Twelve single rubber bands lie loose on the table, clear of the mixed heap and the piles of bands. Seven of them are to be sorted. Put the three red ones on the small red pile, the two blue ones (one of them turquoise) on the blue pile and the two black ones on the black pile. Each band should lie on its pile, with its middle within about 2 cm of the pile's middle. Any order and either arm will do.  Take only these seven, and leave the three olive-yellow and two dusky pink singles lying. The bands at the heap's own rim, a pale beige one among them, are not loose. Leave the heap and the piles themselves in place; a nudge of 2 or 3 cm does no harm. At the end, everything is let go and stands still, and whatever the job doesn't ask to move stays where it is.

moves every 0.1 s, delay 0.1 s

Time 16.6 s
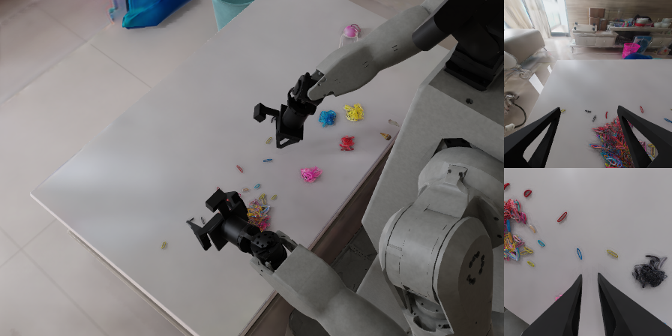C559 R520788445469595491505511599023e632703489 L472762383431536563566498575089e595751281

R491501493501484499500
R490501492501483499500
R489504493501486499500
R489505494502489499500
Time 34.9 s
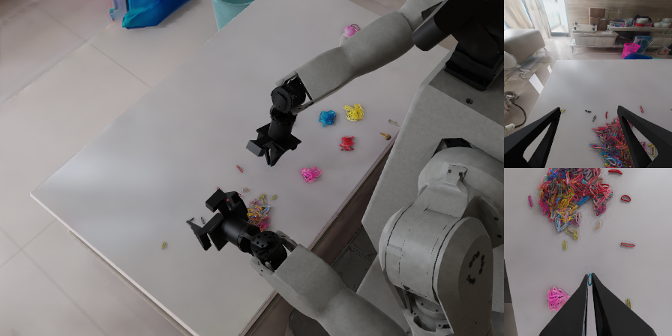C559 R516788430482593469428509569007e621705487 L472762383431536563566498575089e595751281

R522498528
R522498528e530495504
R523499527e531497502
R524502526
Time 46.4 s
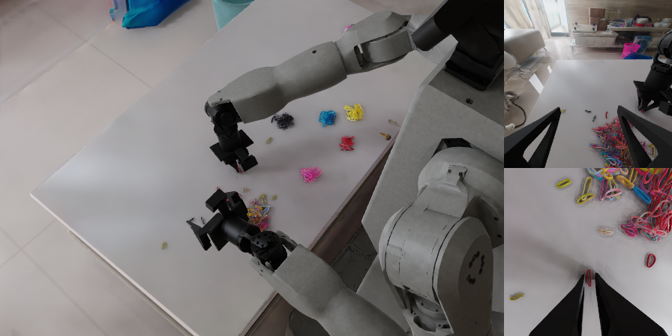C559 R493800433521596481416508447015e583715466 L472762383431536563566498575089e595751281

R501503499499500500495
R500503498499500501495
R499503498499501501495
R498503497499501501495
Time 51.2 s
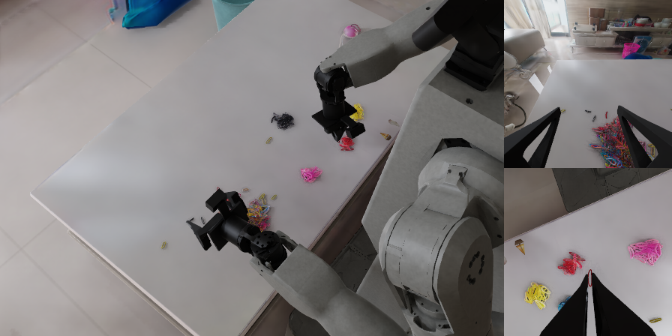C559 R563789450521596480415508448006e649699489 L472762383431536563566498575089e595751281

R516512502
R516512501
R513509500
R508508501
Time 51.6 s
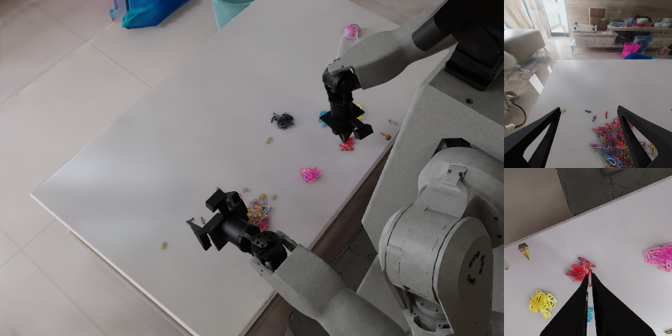C559 R568792451521596480415508448006e654700488 L472762383431536563566498575089e595751281

R502509500
R501509499
R502510500
R501510500
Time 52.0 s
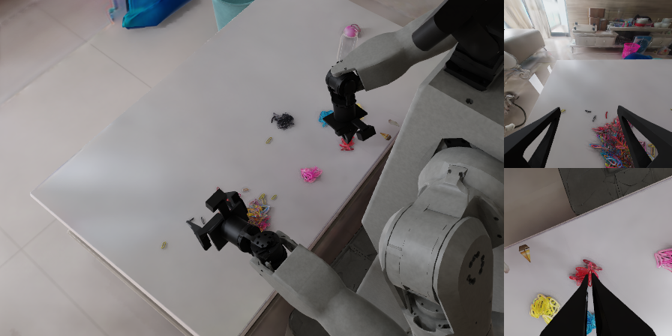C559 R570794452521596480415508448006e656700488 L472762383431536563566498575089e595751281

R501507499
R500505498
R499505498
R499504499
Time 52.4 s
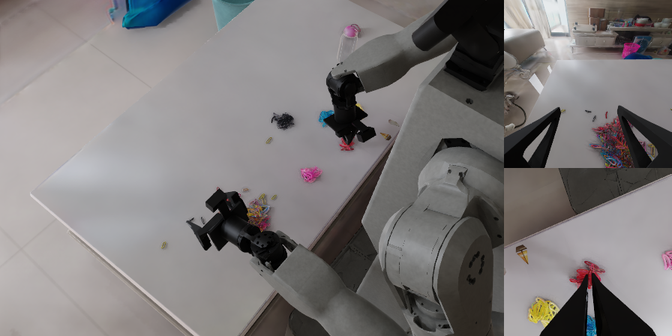C559 R571796453521596481415508448006e656700487 L472762383431536563566498575089e595751281

R500503499
R500502498
R500502498
R499502499
hold
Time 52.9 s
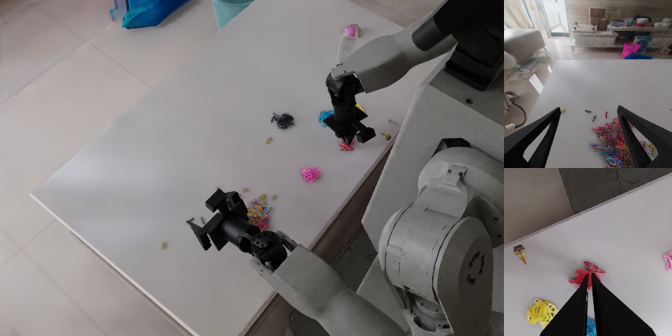C559 R571797453521596481415508448006e655701487 L472762383431536563566498575089e595751281

hold
hold
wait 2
R500500500500500500514
R501500500500500500510
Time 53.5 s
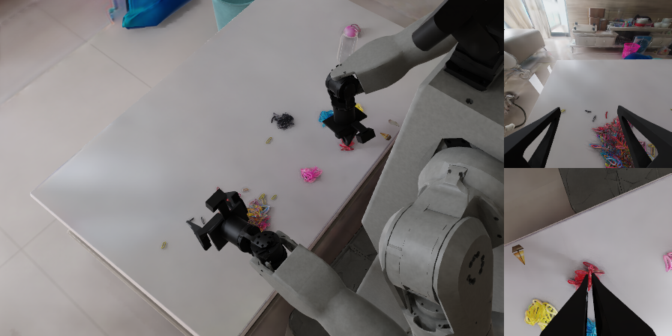C559 R570797452521596481415508448008e655701487 L472762383431536563566498575089e595751281

R500500500500500500505
hold
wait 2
R500493500 L496506502494501495495
R500485500 L493512504488503490495
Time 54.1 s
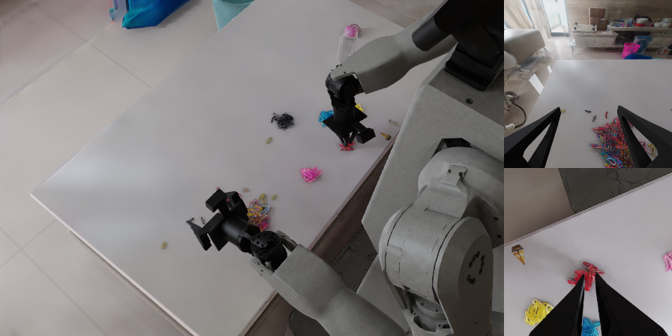C559 R571797452521596481415508448016e656701487 L472763383431538562566498575088e593752282

R501479502498507502540 L490507506487503490492
R500476504496514504540 L489504507487503490492
R505478514497518503540 L492505506488503491492
R508482516497518502540 L493503506490503492492
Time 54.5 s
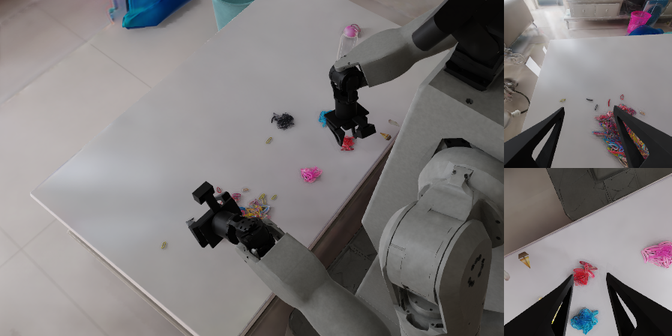C559 R570790452515595474410503457055e659697488 L470768384442560555569501572076e583755284

R508484516496518503529 L494503503491503494492
R508485515496517503513 L495505500490505494492e389476429
R510487517496517503500 L493507497487506493492e378467429
R510487518496517503500 L494510497485508492492e367458433
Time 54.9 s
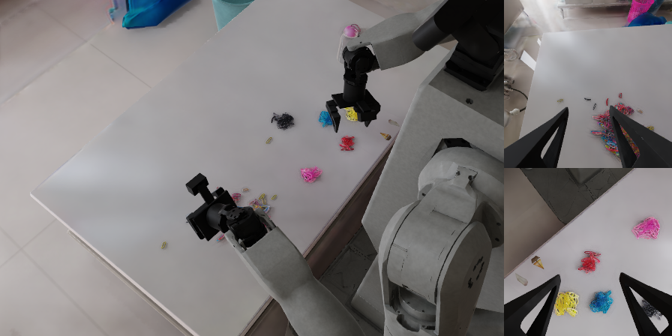C559 R572784458504594466402497481089e669691487 L469768387447566553571501570062e567755278

R510488519496518503500 L492509496483509491492e357448438
R510489520496518503500 L491511493480510490492e353439445
R511490520496517502500 L490514490478511490492e351432452
R511491520496517502500 L489514487476511490492e352425460
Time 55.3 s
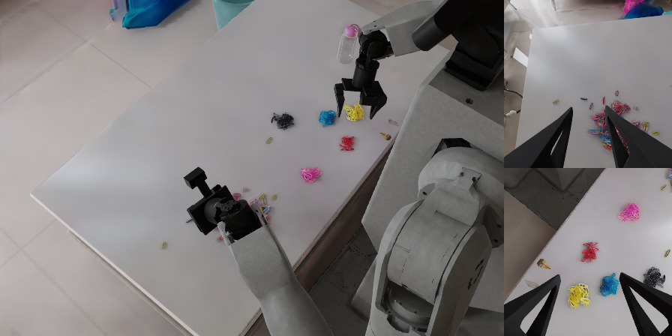C559 R574779464490591460401491505089e678684486 L469768390453571553575500566049e547750268

R510491521496518503500 L486515484474511490492e354419468
R511492522496518502500 L484515482473511490492e357414476
R512493523496518502500 L481515479472511490492e362410484
R510493523497518503500 L478514476472510491492e368407491
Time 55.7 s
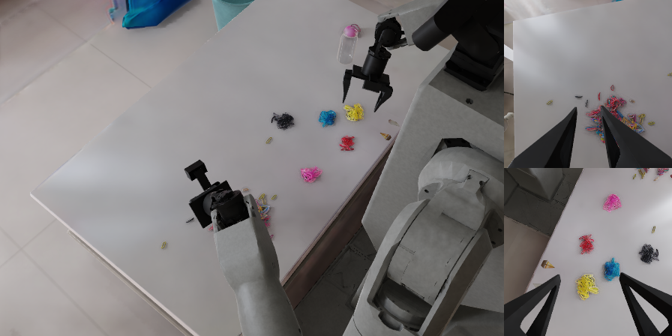C559 R577776471476588458405488530089e686678483 L471771393463579550581501559035e525742264

R511492523497518502500 L475512474471510492492e377406499
R511493522496518502500 L472511473471509493494e385406505
R510493523496518503500 L472511472471509493500e390402512
R511494523496517503500 L471511472470509493500e392398518
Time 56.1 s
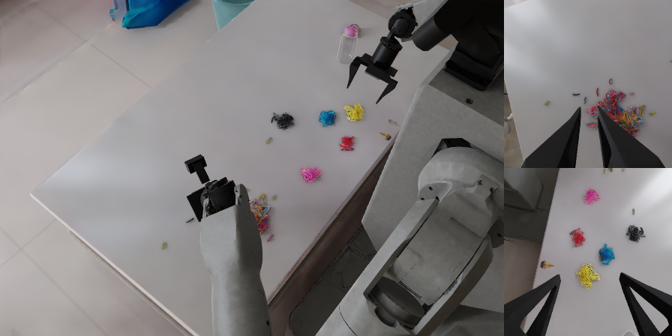C559 R580773479461584461416486553089e692672481 L472773395472586543586503551025e505731264

R512494522496517502500 L469511471474514496500e398392514
R511494522496518502500 L467510470478519498500e409393508
R511495522496518502500 L465510469482524500500e418393503
R512496522496517502500 L463510468485529501500e426394498
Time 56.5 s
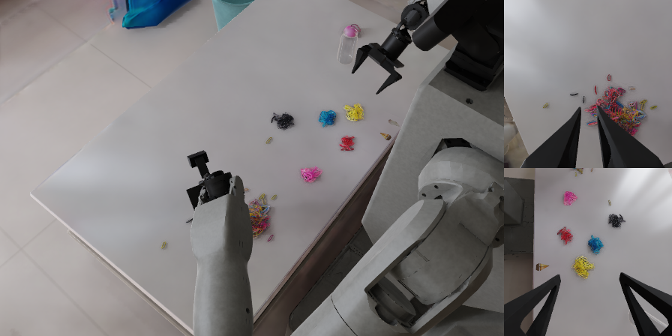C559 R582770487448579467433486573089e697667478 L473774396477589538591505542024e493722267

R512496522496517502500 L462510468489533503500e434397494
R511495522496517503500 L461510467491536504500e442401492
R511495522496517503500 L461510467493539504500e449406491
R511495522496518502500 L462510468495542504500e456412491
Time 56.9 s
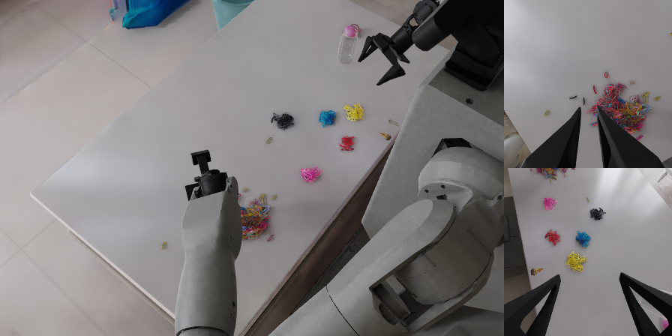C559 R585769495438574476453489588089e700663476 L472776397483590539596506528024e483711269

R511495521496517502500 L463510468496545503500e461419492
R511495521496517503500 L465510469496548503500e466426493
R511496522496517503500 L467510470495549503500e471435496
R511496522495517503500 L470510470495551503500e475444499
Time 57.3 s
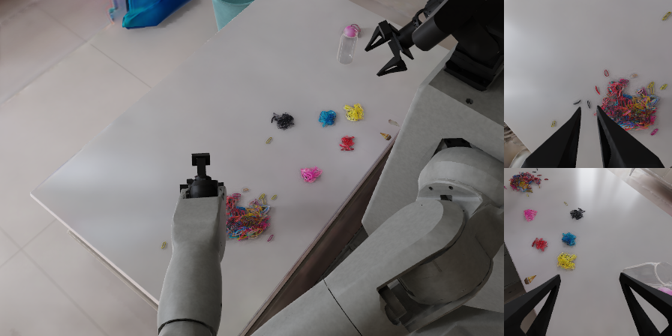C559 R589767503430570488477494597089e703660474 L470778397490590543599508507024e477701269

R510495522496517503500e502488498 L472510472494551503500e478454503
R510495522496517503500e502488499 L475510473492550503500e481463507
R509498514497513502500 L477510476491548504500e484473511
R511503506497508500500 L479508481491543505500e487483514
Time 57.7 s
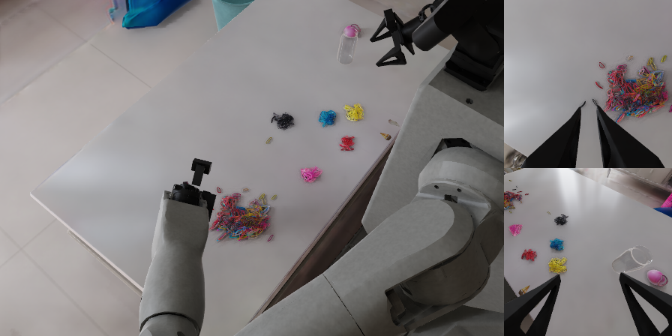C559 R590764511425566499496498600089e704657473 L467781395504590544595509471024e472693270

R507503501 L481506487492536505500e489491516
L485504497494528505500
R500498501 L493503506497520504500
R500498501 L499503509498518503500
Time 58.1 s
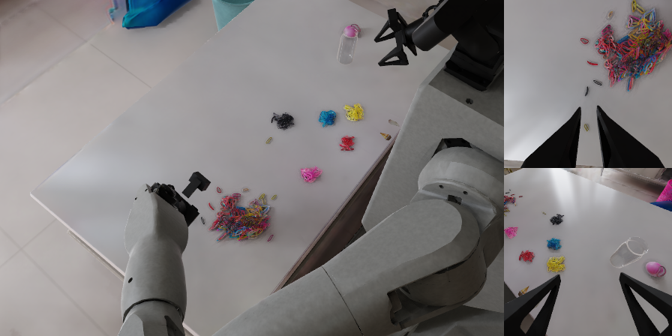C559 R593766511425567501501500600089e704656473 L460784389515594530573510432024e469689275

R500498501 L498508507498516503500e498511515
L495509507499511503500e501514512
L498511503499506501500
L506514498498503499500
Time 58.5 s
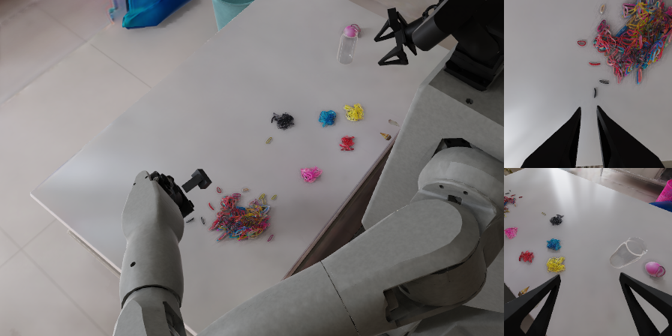C559 R593765512425566501501500600089e704656473 L458785393516595526558512419024e467691280

L505511500
L503508502
L502508502
L502508502
